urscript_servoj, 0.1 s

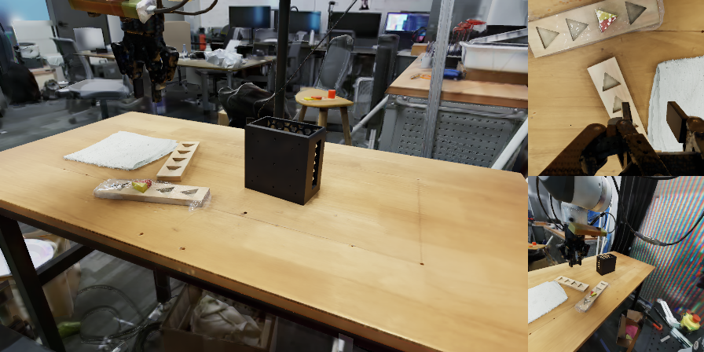R joints 11 4 1 -119 5 126 4, 552 132 177, 0 8 -100, -7 99 8, 39. Camera 54 -367 323, 81 39 -43, 44 -90 2
servoj([0.1873, 0.0779, 0.0195, -2.0855, 0.0884, 2.1937, 0.0748])
rq_move(141)

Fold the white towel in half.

servoj([0.2204, 0.1903, 0.0302, -2.0116, 0.0287, 2.2309, 0.1709])
rq_move(139)
